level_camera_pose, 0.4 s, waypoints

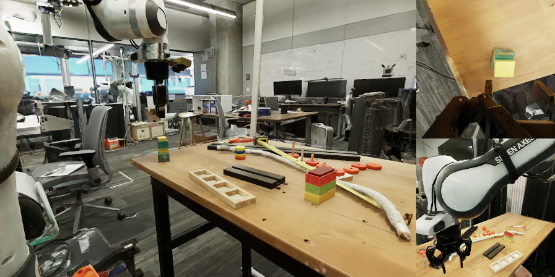R -158 70 754, 2 100 1, 34 0 -94, 49. Camera 227, -1 20 98, 100 3 0
R460518439502600501534500406049

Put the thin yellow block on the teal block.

R460518438500600500535500406049
